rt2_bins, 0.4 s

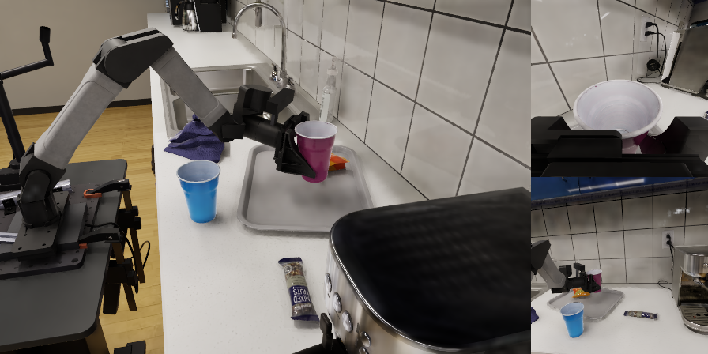R 580 -10 94, 75 -64 -15, -66 -75 -4, 66. Camera 269 -740 524, 22 84 -50, 97 -26 0

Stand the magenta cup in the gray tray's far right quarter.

0 150 101 107 127 127 127 23
